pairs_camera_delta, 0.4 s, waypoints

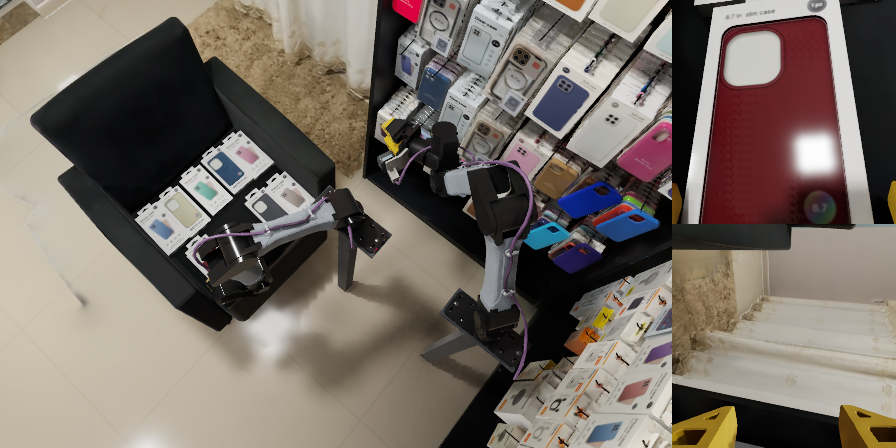R 132 -234 1250, -73 -49 48, -22 -49 -84, 45. L -336 135 1459, -60 -19 77, 68 -63 37, 92. Camera 1473, 0 -34 -94

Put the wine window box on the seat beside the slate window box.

R: position x=-1 y=+0 z=+0 rotation rx=+0.5 ry=-0.1 rz=+0.0 grip=+1 | L: position x=-7 y=+4 z=-4 rotation rx=-0.5 ry=-0.3 rz=+0.8 grip=+1
